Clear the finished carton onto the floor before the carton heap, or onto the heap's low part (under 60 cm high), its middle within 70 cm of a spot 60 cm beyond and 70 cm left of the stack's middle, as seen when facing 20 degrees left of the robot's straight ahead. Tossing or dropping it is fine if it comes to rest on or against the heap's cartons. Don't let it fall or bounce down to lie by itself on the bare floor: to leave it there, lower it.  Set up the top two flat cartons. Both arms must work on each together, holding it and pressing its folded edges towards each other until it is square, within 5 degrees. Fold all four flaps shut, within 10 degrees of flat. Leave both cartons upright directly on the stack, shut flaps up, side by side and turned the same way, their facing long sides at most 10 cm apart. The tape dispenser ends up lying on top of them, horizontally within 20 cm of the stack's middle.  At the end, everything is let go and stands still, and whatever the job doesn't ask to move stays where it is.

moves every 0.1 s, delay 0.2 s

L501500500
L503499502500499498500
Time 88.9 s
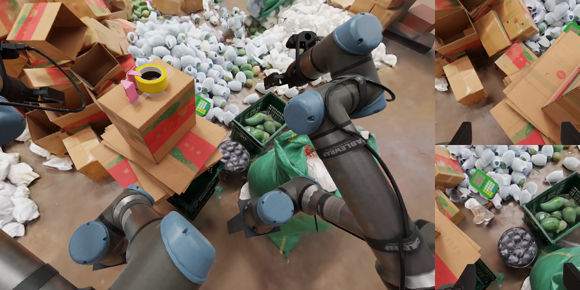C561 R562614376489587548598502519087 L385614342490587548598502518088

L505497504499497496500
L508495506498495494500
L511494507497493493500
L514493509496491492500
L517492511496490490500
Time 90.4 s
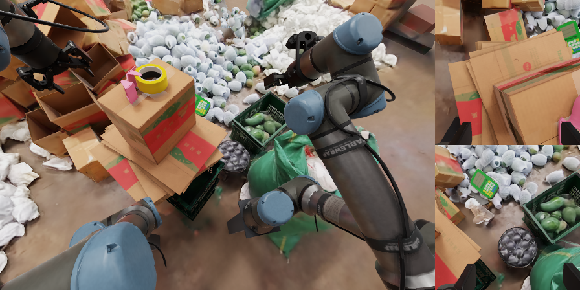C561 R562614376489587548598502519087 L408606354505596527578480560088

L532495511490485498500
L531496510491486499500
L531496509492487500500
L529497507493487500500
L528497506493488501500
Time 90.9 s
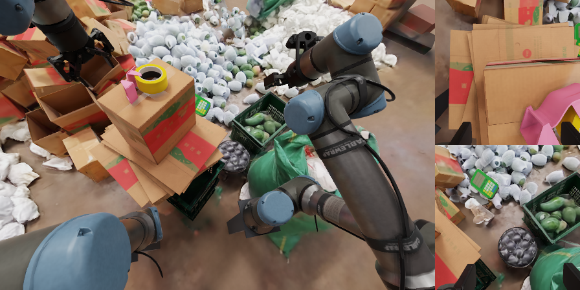C561 R562614376489587548598502519087 L424603360504599511558488581088

L525498505494490502500
L521499504495492502500
L517500503496493502500
L513500503497495501500
L508499502498497501500
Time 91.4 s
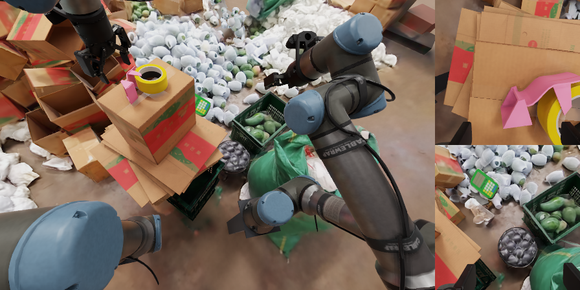C561 R562614376489587548598502519087 L435602362501600502544498590088

L503499501
hold
hold
hold
hold
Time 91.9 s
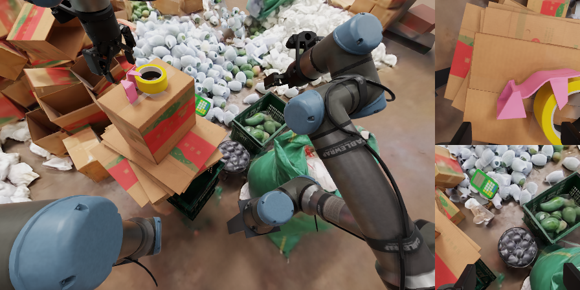C561 R562614376489587548598502519087 L438602363500600500540500592088

L500506499500499500487
L501512498500498500487
L501516497500497500476
L502515497500497500488
L502515496500498500477
L502515496501498500488
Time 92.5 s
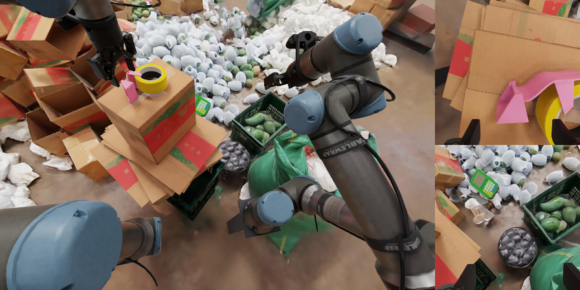C561 R562614376489587548598502519087 L438606362500600500538500593068

L501513498501498500489
L500511499
L500511500
L500512499
L500513500
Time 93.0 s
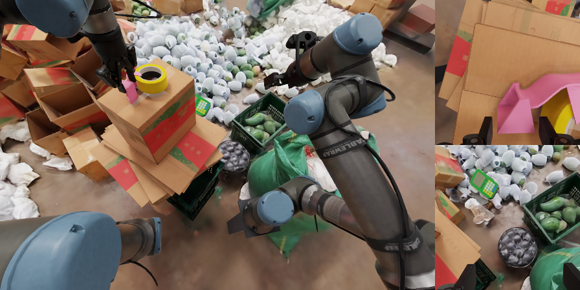C561 R562614376489587548598502519087 L438612361500600500535500594050

L500512500
L500512500
L501512499
L501508499
L500503500
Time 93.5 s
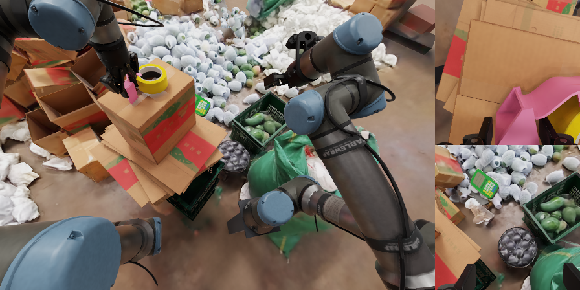C561 R562614376489587548598502519087 L438618361500600500535500594050

L500500500500500500460
L500500500500500500460
L500500500500500500460
L500500500500500500460
L500500500500500500461
